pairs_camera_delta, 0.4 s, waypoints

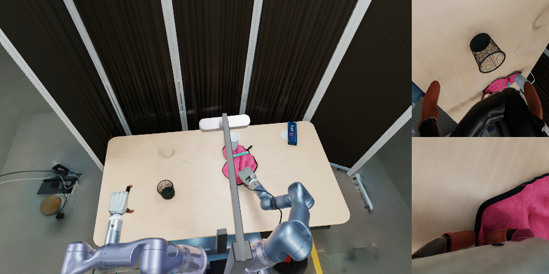R 222 269 1492, -13 61 78, -42 -75 52, 7, tips -4 102 106, -18 112 138, -21 86 87, -36 86 75, -51 88 65. L -363 304 1238, 53 8 84, -7 -99 14, 104, tips 34 64 135, 45 156 135, 39 78 83, 51 81 67, 66 79 55. Camera 1397, -3 -57 -82

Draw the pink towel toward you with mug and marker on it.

R: position x=-14 y=+21 z=-15 rotation rx=+0.2 ry=+0.0 rz=+0.4 grip=-7 thumb thumb_x=+0 thumb_y=+0 thumb_z=+0 | L: grip=-1
